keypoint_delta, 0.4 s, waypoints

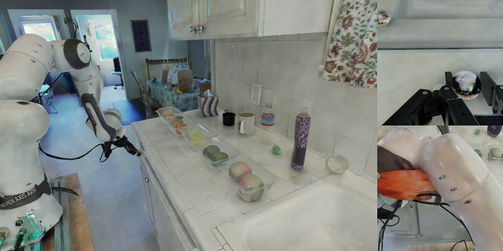R -341 623 1109, 56 79 26, -42 0 91, 36. Camera 489, -2 38 92, 100 6 0

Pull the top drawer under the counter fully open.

R403493454472511525502511460
